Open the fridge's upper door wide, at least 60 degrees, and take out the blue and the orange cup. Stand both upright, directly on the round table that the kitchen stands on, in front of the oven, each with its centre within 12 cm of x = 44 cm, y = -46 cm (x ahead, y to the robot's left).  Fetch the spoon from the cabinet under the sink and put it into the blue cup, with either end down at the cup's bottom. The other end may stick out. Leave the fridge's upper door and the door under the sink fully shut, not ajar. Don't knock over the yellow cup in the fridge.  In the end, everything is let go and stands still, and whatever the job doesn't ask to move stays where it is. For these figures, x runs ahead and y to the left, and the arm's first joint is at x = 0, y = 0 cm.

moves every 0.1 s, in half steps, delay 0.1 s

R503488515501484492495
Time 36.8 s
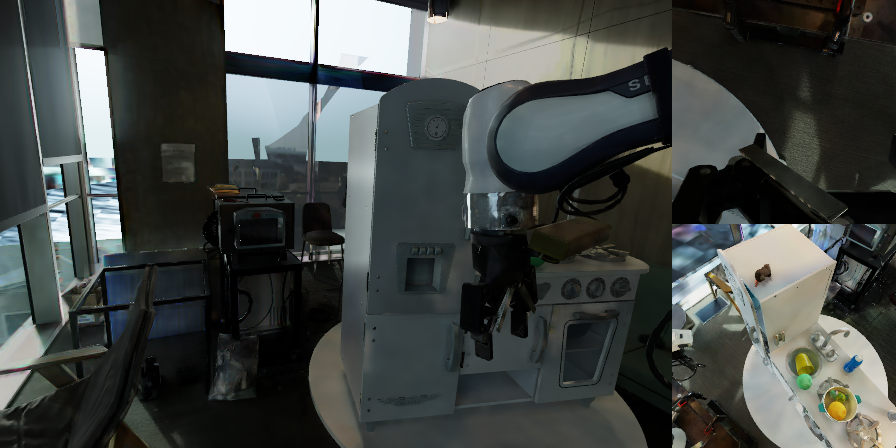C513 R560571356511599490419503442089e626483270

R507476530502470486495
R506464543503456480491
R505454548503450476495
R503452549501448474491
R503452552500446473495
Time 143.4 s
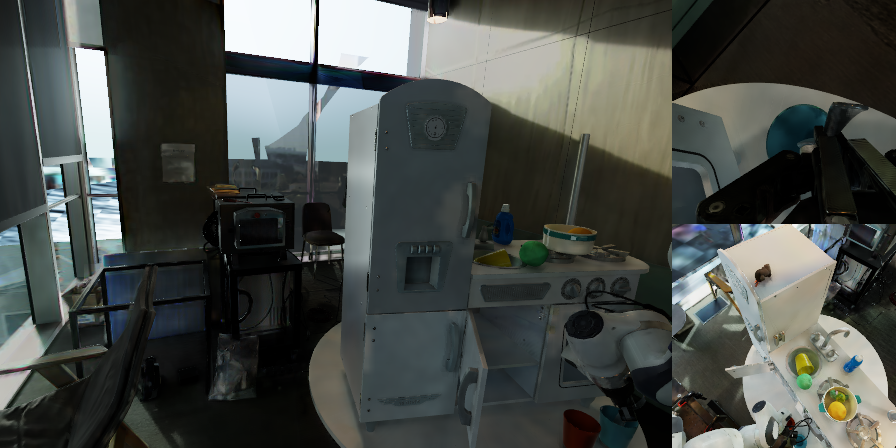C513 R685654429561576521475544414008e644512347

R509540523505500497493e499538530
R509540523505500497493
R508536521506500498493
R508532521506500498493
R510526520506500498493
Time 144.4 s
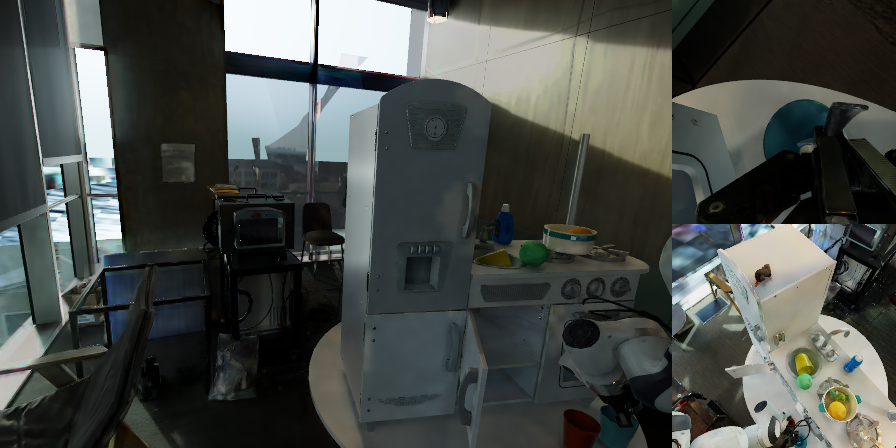C513 R686659431562575522476545414008e644516351

R500508507
R499502506
hold
R499494498
R499496496
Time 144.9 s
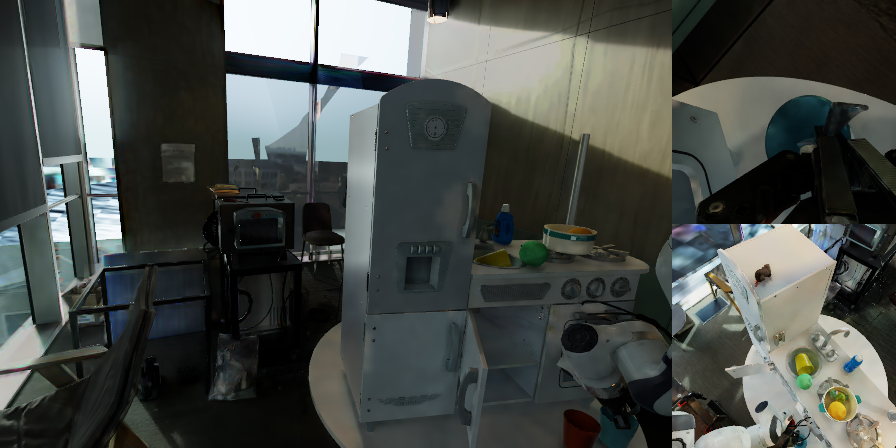C513 R687661432562575523476547415008e644518352

R499496496
R499496496
R498496497
R498496497
R498496497
R498496497
R498496497500500500527
R499496496500500500527
R499496496500500500526
R499496496500500500517
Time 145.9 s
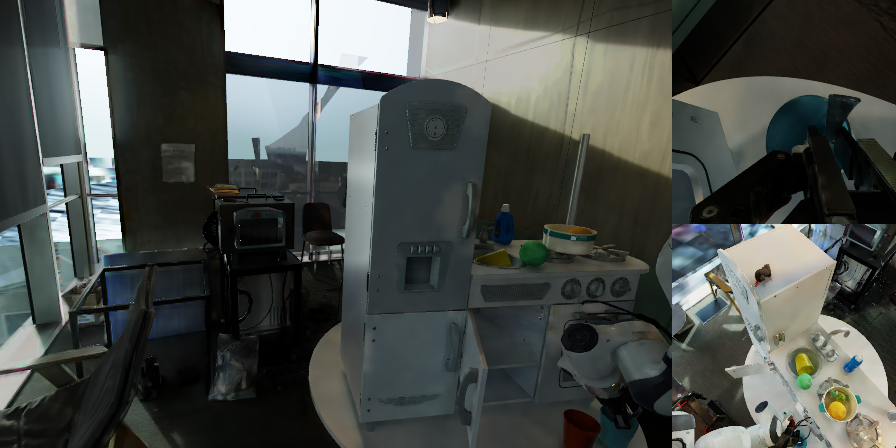C513 R687661432562575523476547415022e644518352

R499498496500500500509
R499498496
hold
hold
hold
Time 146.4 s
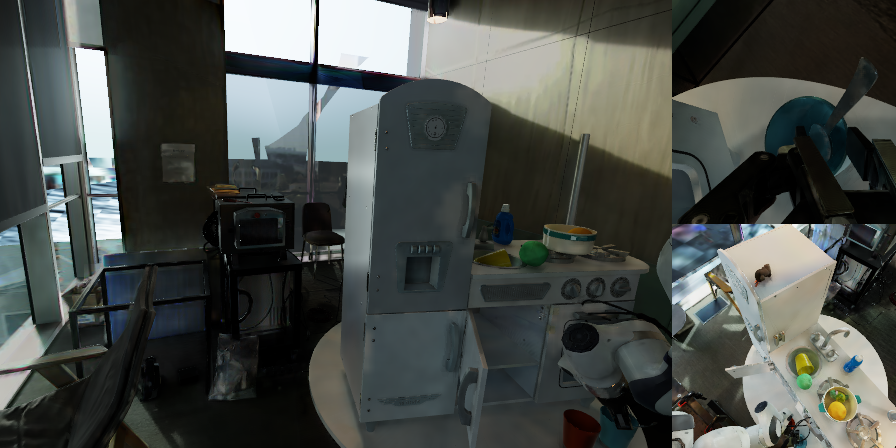C513 R687660432562575523476546415035e644517351

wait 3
R498452501
R498404501
R474368491507510503500
R451352476509518506500
R426376462513524508495
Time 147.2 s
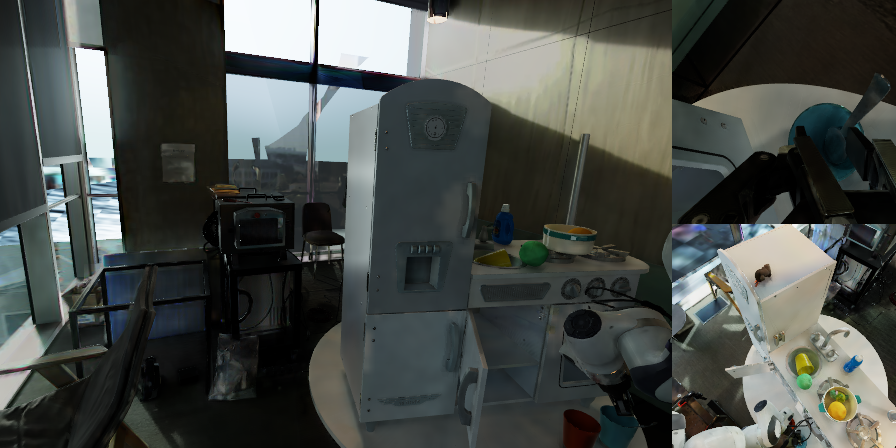C513 R686649433562574525473550418035e641511347

R415406453515526507495
R417436449515528504495
R418450448515532504500
R421454451518536504500
R428456458518534504500
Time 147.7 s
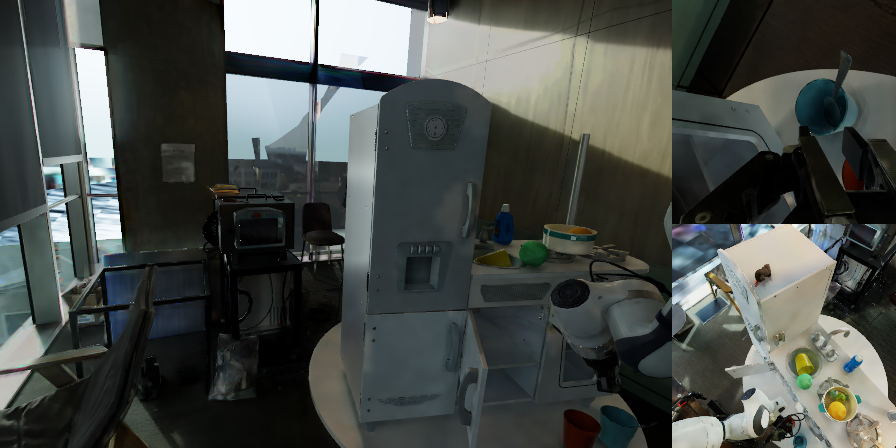C513 R670634428561575526459558429030e633498336

R429450460518534504494
R428448458520536503494
R435450460517534503495
R430450461520534503500
R428448461520536503500
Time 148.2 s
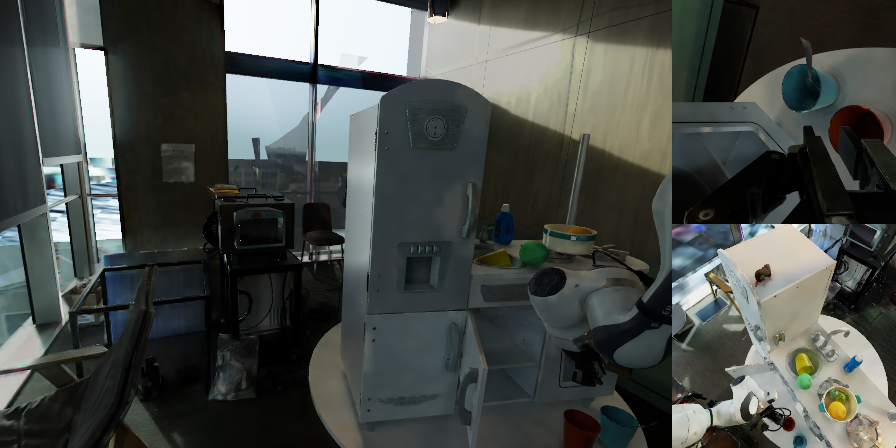C513 R656626423562575524444564447024e626492329

R436452462518534504500
R433450462520534503495
R430448461520536503495
R437454464517532503500
R432452463518532504500
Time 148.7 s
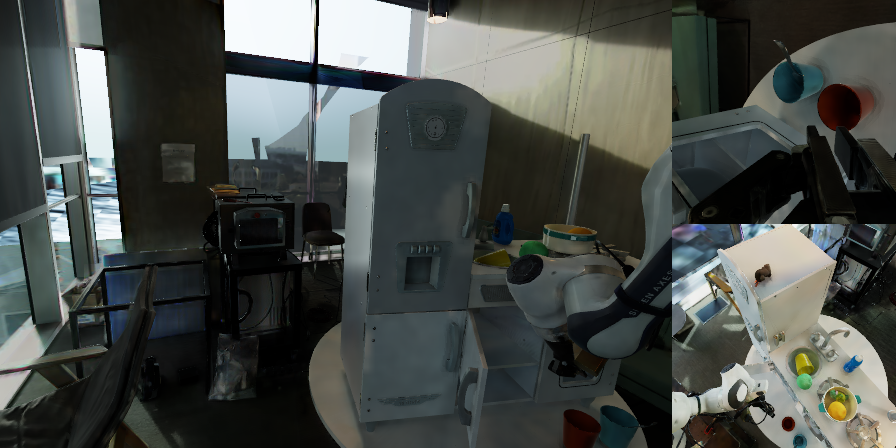C513 R643619418563574523432567469019e620488322

R429450462521534505500
R436454465518532504500
R432452463518532504494
R429452462518534504494
R434456463515532504495
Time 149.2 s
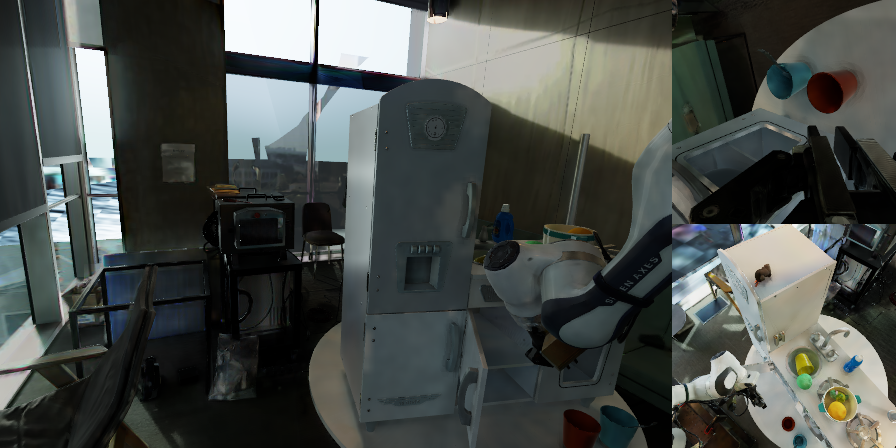C513 R630611414563574523425566493015e615485314

R429454462518532504500
R426452462519534506500
R430456464516532506500
R427454464516532506494
R423452464516532506494
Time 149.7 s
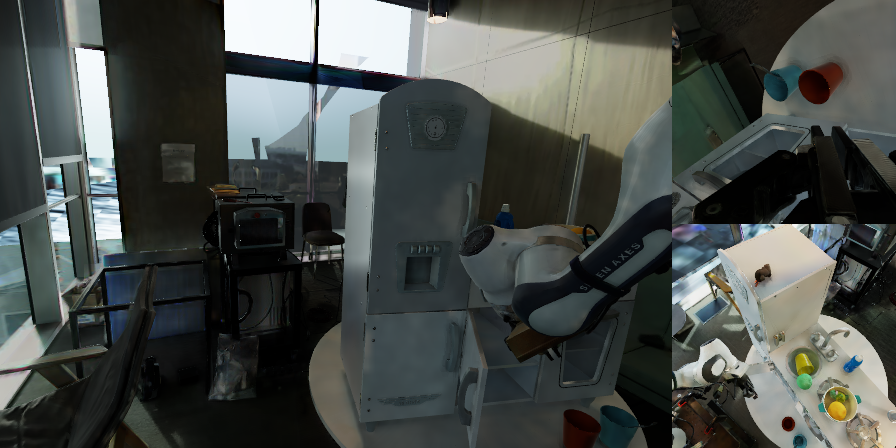C513 R616603409564574521423562517012e611483307

R424454466516532506500
R420452467516532506500
R415450467516532508500
R416452469516532508500
R413452471516534508495
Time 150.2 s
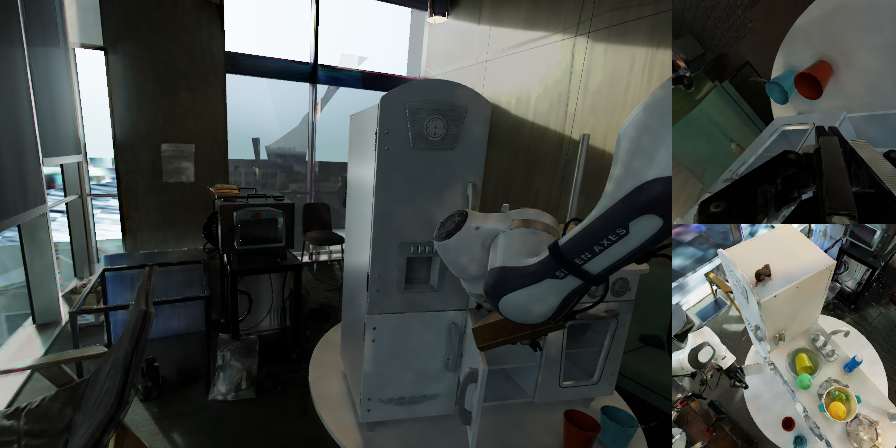C513 R603596403565573521426554540006e608482301

R409454472519536509495
R419462477513530508500
R418470485514534510500
R418474492518538512500
R417486505521542512500
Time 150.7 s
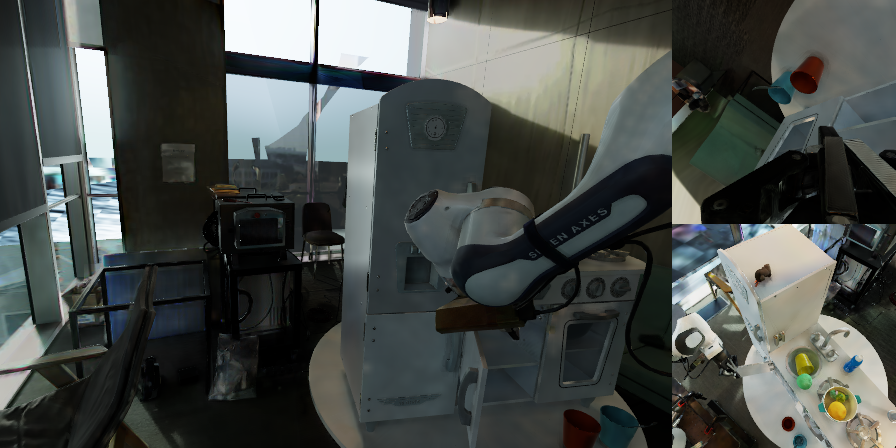C513 R590588400565573521433542562001e606482300

R414498514520546515499
R416508520520546515499
R417514525519548516499
R418516527519548516499
R418514529520546515499
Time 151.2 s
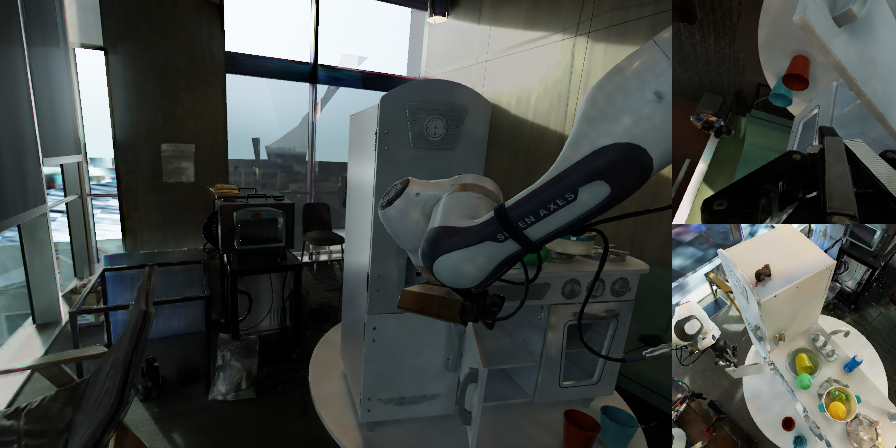C513 R578585403564574520450521584001e605483306

R419518531521546512499
R422522531521546512499
R440550523513534508499e474538585
R460578516506524505499e474538577
R478598511501518502499
